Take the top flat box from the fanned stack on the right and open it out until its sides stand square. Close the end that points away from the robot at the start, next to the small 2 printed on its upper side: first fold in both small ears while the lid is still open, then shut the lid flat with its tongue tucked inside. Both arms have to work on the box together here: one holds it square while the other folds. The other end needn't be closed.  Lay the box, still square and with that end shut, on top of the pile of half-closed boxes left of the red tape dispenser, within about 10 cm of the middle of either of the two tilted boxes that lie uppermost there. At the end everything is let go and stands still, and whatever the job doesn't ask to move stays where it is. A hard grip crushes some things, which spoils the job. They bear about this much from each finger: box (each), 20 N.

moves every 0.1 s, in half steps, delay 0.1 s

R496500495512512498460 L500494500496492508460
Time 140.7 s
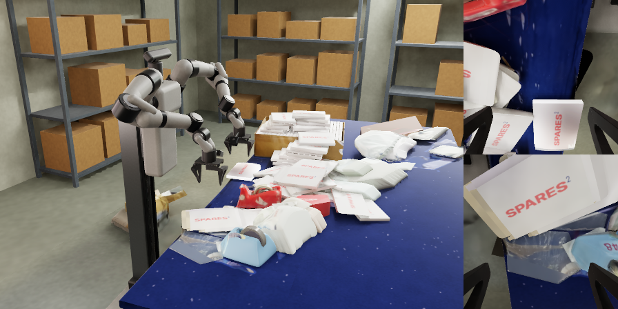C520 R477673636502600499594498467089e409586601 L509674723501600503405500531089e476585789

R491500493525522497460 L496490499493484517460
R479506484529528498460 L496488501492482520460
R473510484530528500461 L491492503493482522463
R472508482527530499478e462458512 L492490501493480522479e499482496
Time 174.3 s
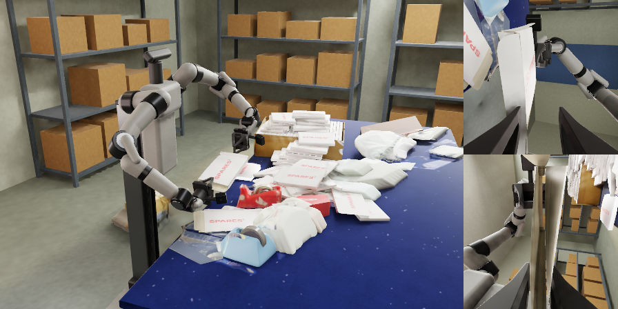C520 R480672646541475588511597522017e402620601 L502655685463527411487404476035e481597787

L489528483501508504500
L480520467499508504500
L476516458499510504500
L472520446499506504500
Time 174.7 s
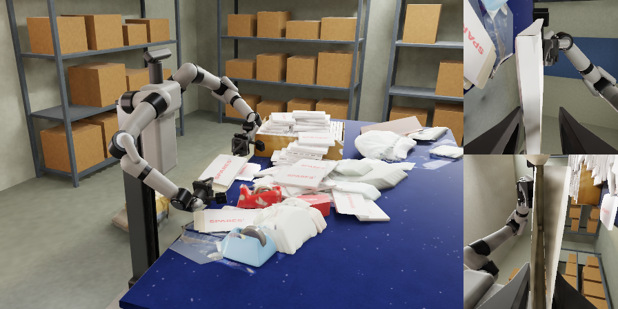C520 R480672646541475588511597522017e402620601 L500659680458527413487404476035e484603783

L471524443
L477520453
L484512461
L486512462
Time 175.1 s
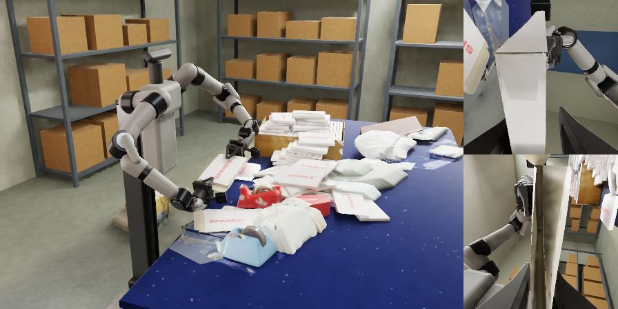C520 R480672646541475588511597522017e402620601 L494663671455527415488404476035e487609777

L490510474
L496504489
L507496512
L514492527
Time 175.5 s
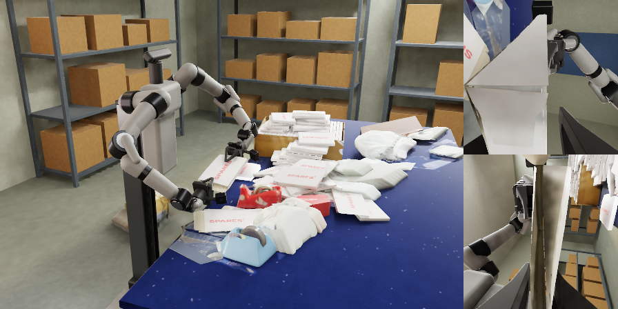C520 R480672646541475588511597522017e402620601 L493665667456527415487404476035e488610776

L519492534
L517494524
L516494520
L514494521
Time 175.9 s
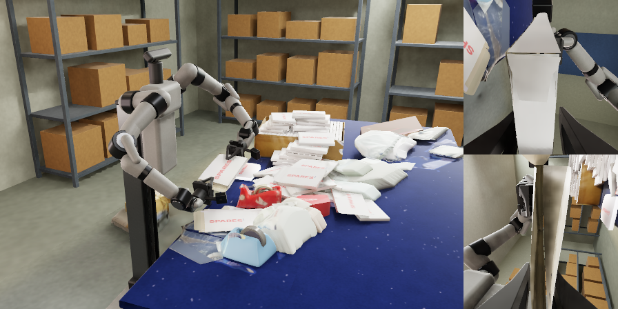C520 R480672646541475588511597523017e402620601 L494664671455526414489404476035e487609778

L516494522
L515494518
L514496516
L512498515
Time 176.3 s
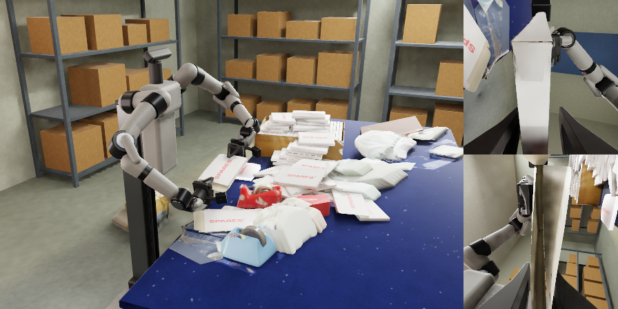C520 R480672646541475588511597523017e402620601 L496663674455526415489403476035e486607779

L512496515
L512496515
L514496514
L510498509
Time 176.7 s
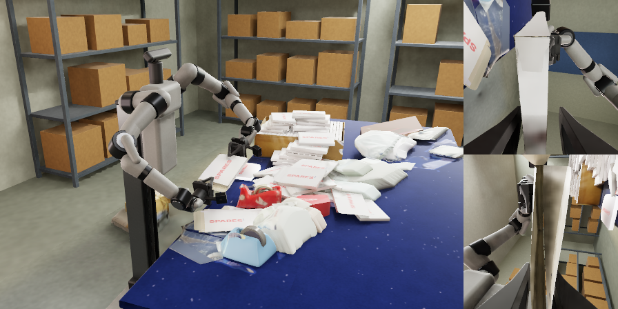C520 R480672646541475588511597523017e402620601 L496662676455526415489403477035e486606780

L508498505
L508500505
L508500505
L508500505
L506500504
L503500503
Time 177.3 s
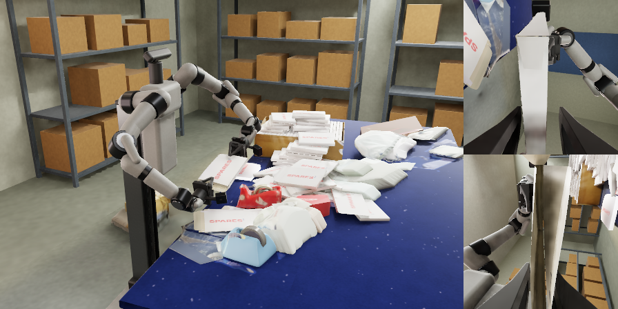C520 R480672646541475588511597523017e402620601 L497662677455526414489403476035e486606780

hold
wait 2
L502498499500500500495
L502500499500500500495
L500500500499500498491
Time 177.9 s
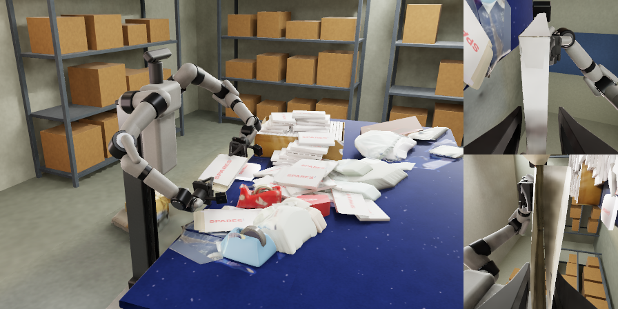C520 R480672646541475588511597523017e402620601 L498662677456527414489404476032e486606780

L497500499500500500491
L498500501500500500491
L498500501500500500491
L500502500500500500493
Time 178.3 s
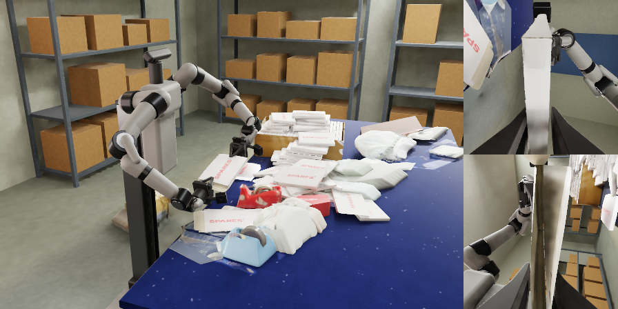C520 R480672646541475588511597523017e402620601 L498662677456527414489404476019e486606780

hold
hold
hold
L499500498500500500507
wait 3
R500500500500500500524
R500500500500500500524
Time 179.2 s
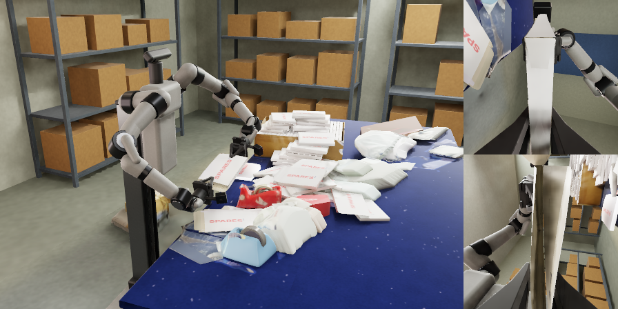C520 R480672646541475588511597523021e402620601 L498662677456527414489404476017e486606780

R500500500500500500516
hold
hold
hold
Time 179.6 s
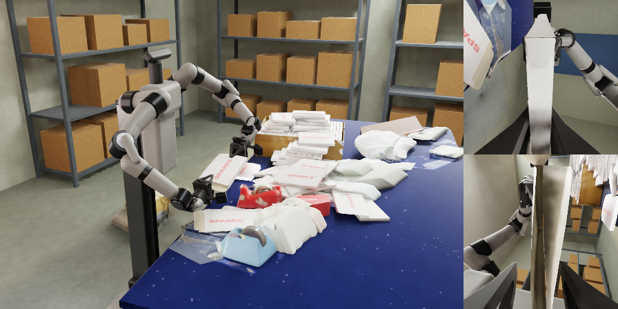C520 R480672646541475588511597523040e402620601 L498662677456527414489404476017e485605781

hold
R493504488 L511494517499488496500
R488508472 L520488533497476492500
R485510465 L532488554497468492500
R483510466 L535488562496468495500
R487506481 L540488564498472494500
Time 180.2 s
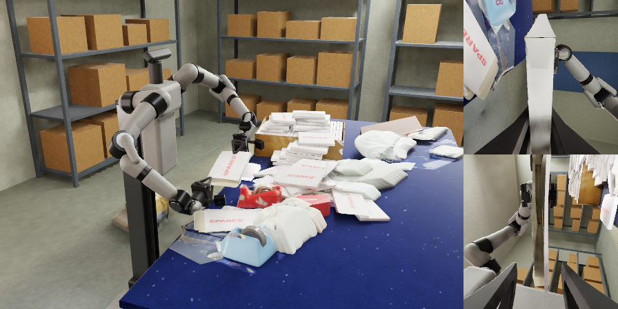C520 R478673642540474588512597523040e402620601 L503659684472527408487404476017e480599788

R493504492 L544490563497474492500
R497502497 L536492546496480495500
L533498545497482497500
L541496549497480497500
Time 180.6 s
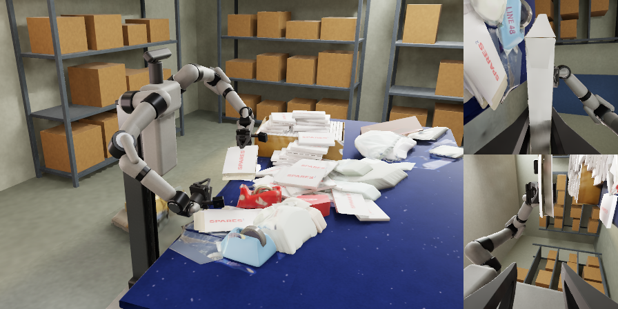C520 R477673640541474588511597523040e402620601 L511657695488526404486404476017e474591793

L545498554499478496500
L548504555498478494500
Re490510502 L552510556498478494500
Re490510502 L553512557499478496500
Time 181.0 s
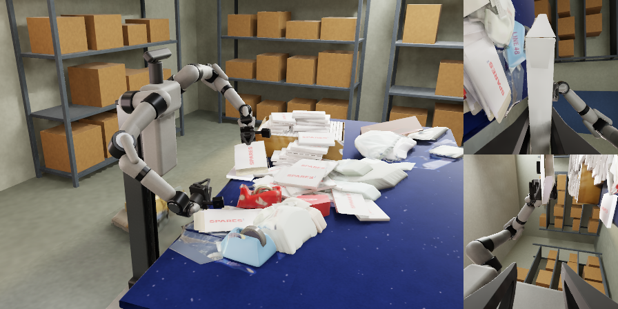C520 R477673639541474588511597523040e402620601 L520657704502524403486404476017e471587795

R496502506 L534506535497488497500
R497502503 L533508533497488497500
L547512541498482494500
L558518549498478494500
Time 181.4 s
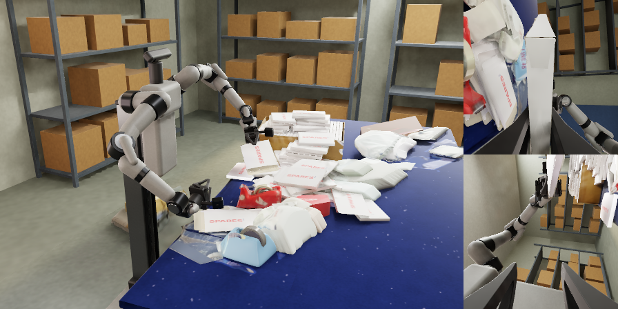C520 R476674640541474588511597524040e401621601 L528659712513523404486404475017e470587796

L536512534497488497500
L536516529497488497500
L546524534498482494500
L556530542497478492500
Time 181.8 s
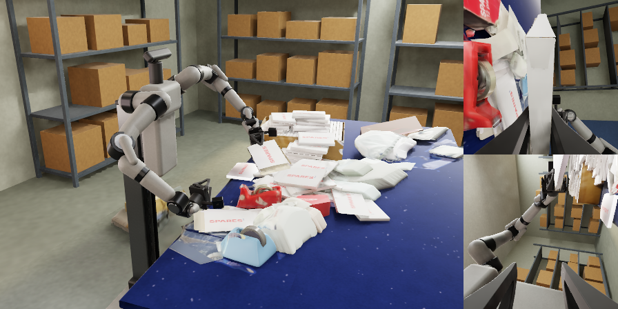C520 R477673640541474588511597523040e401621601 L536663720524522405486404475017e470589796

L530518523497488497500
Re491510503 L530524519497488497500
Re491510503 L543534525495482493500
R497504503 L546542532495480493500
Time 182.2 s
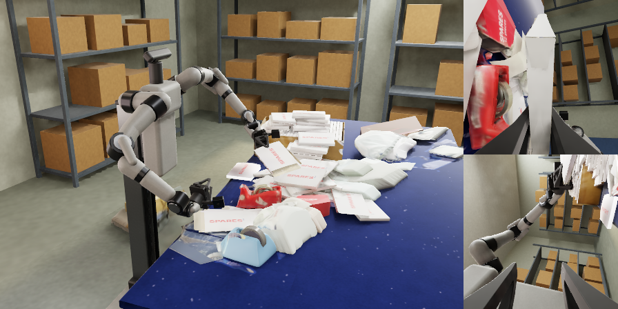C520 R477673639541474588512597523040e400622601 L545668727536520409485405474017e472593796

R497504503 L535550526494480496500
L537552521495476493500
L526546514496480495500
L515544507494484496500
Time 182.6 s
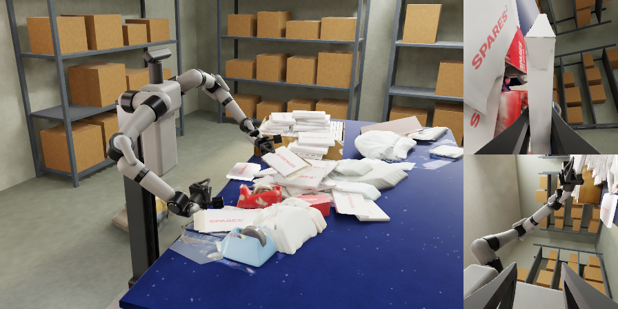C520 R477673640541474588511597523040e400622602 L552678732550516415485405473017e473601795

L515536507495482493500
L510534505496484495500
L507528502497488497500
L505516502497492499500
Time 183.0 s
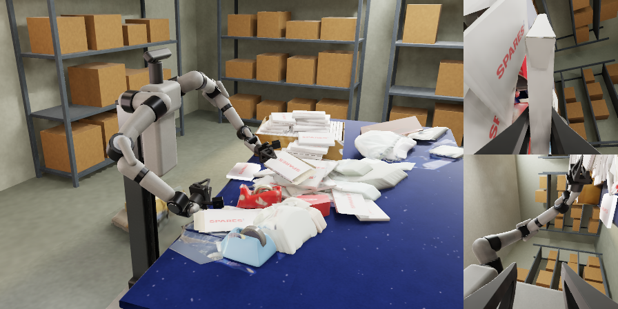C520 R477673639541474588511597523040e400622602 L555685734559513421485405473017e474608794

L504512501497492499500e491524505
Re491510503 L505512502499490496500e488526507
Re491510503 L494522500499492498500
R497504503 L489526504500492500500
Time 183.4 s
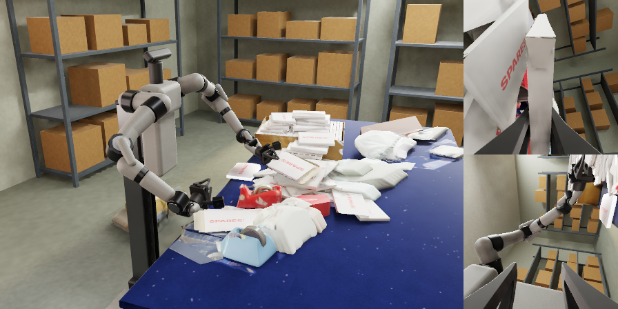C520 R477673639541475588512597523040e399623602 L557686734565510425484405474017e473612794

R497504503 L499514503499492498500
L501510496497494499500
L500510494497494499500
L499512496497494499500
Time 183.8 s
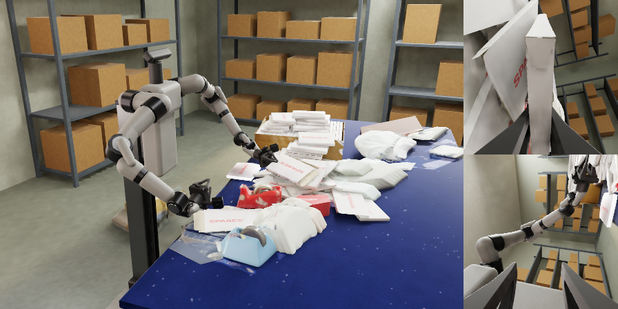C520 R477673640541474588511597523040e399623602 L557690735568509428484405473017e472614794

L499506496e489518504
L499502496e489514506
L495504498
L497504503
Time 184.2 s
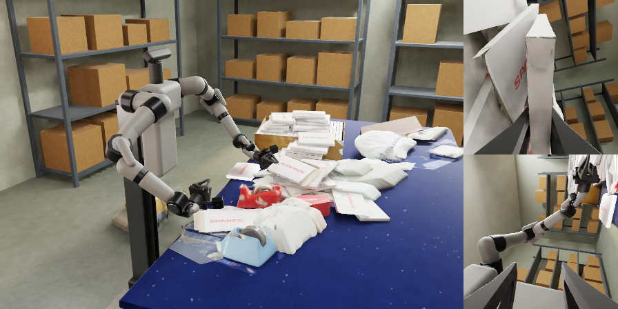C520 R477674639541475588511597523040e399623602 L557690735571507429484405474017e471617794

L496502501
hold
hold
hold
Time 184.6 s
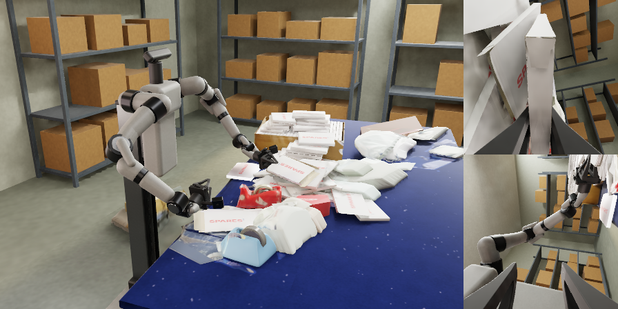C520 R477674639541474588511597523040e399623602 L557691735570508429485405474017e471617794

hold
L499506498501500502540
L502510499503500503540
L504518501504498505529
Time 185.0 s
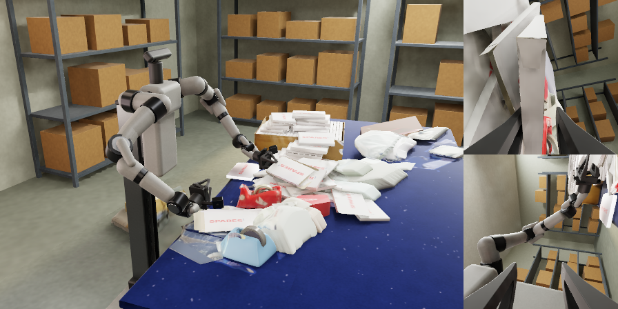C520 R477674639541474588511597523040e399623602 L556691735570509429485405473039e471617794

L507520502504498505510
L509520501504498505500
L510520503506496504500e491524499
L509514501e490524502
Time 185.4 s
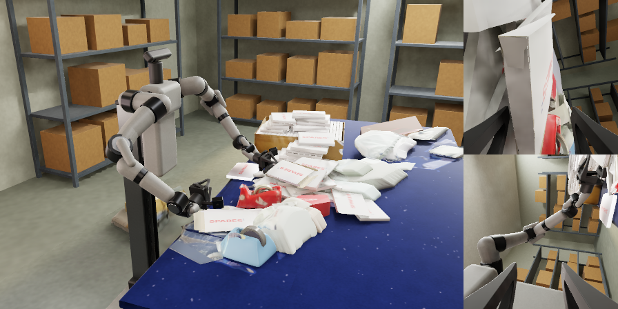C520 R477674639541474588511597523040e399623602 L558695736571514431489406469058e471619793

L497514499
L474516510
L467508527
L460498542501500497500
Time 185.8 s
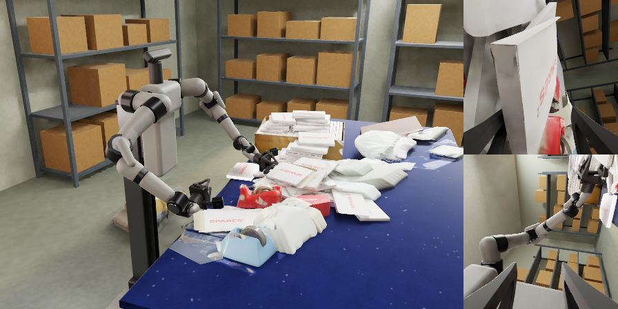C520 R477674639541474588511597523040e399623602 L556697737571515431489406469058e469620794

L466492548505498496500
L473492537505500496500
L476468534507502489500
L472446534507502483500
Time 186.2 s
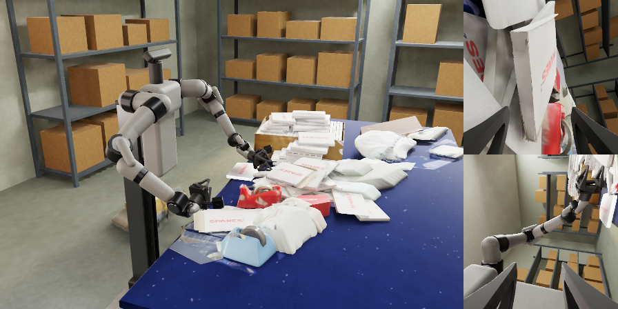C520 R477674639541474588511597523040e399623602 L549695744570515430486407467058e467614798

L484462527506500487500
L500488517
hold
hold
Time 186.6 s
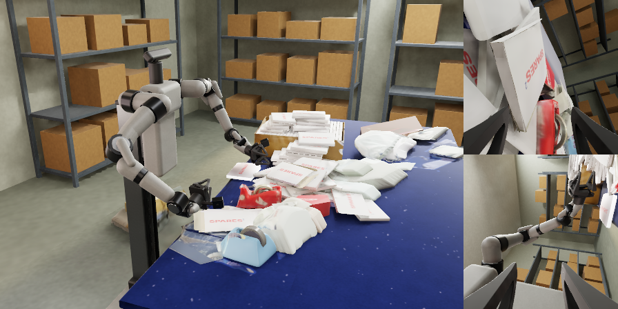C520 R477674639541474588511597523040e399623602 L546689748570512430480409464058e466607800

hold
hold
hold
hold
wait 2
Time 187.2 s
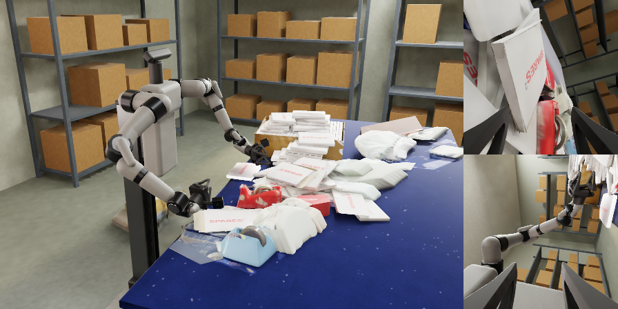C520 R477674639541474588511597523040e399623602 L546689748570512430479409464058e466607800

hold
hold
hold
hold
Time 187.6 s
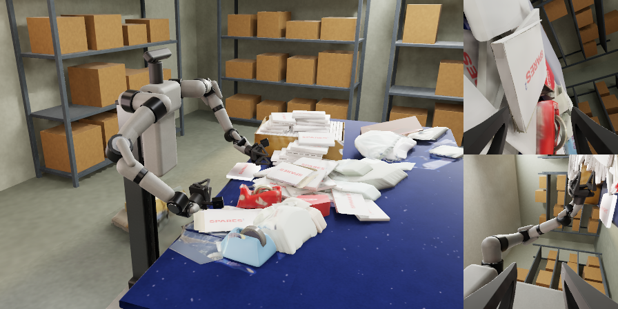C520 R477674639541474588511597523040e399623602 L546689748570512430479409464058e466607800

hold
hold
hold
hold
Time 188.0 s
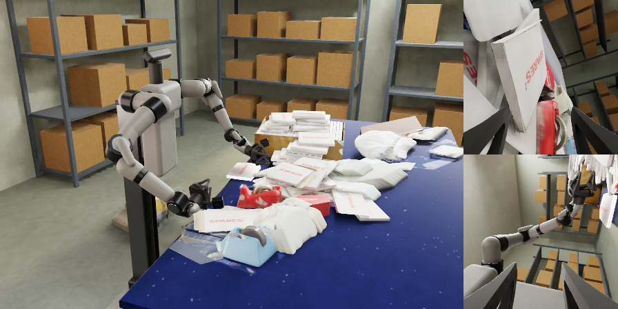C520 R477674639541474588511597523040e399623602 L546689748570512430479409464058e466607800

done
